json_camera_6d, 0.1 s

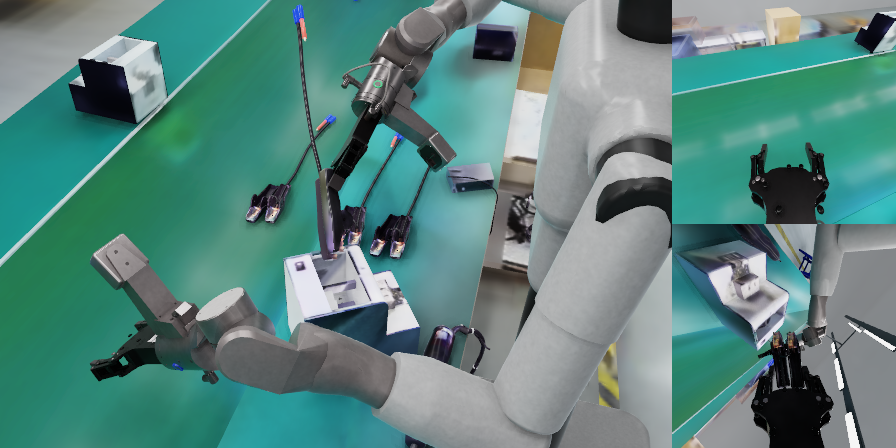R -6 -49 905, -42 82 -39, 28 -30 -91, 51. L -287 164 867, -69 15 71, 54 -54 64, 70. Camera 797, 0 -76 -64
{"right": {"position": [-0.006, -0.049, 0.905], "rotation": [0.863, 0.494, 0.103, 0.279, -0.296, -0.914], "gripper": 0.051}, "left": {"position": [-0.287, 0.164, 0.867], "rotation": [-0.480, -0.828, -0.289, 0.542, -0.540, 0.644], "gripper": 0.070}}

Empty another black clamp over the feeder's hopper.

{"right": {"position": [-0.007, -0.049, 0.908], "rotation": [0.814, 0.532, 0.231, 0.426, -0.279, -0.860], "gripper": 0.009}, "left": {"position": [-0.287, 0.164, 0.867], "rotation": [-0.480, -0.828, -0.289, 0.542, -0.540, 0.644], "gripper": 0.070}}
